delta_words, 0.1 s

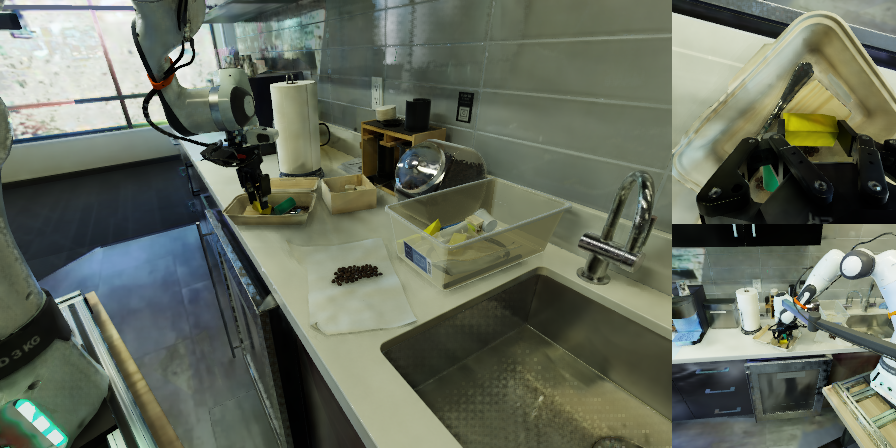R -236 379 875, 5 100 -1, -66 5 75, 59. Camera 418, -2 46 89, 100 5 0

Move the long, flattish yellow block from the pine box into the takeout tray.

R right 3 down 2 away 1 tipaway 1 cw 1 tipright 1 open 16
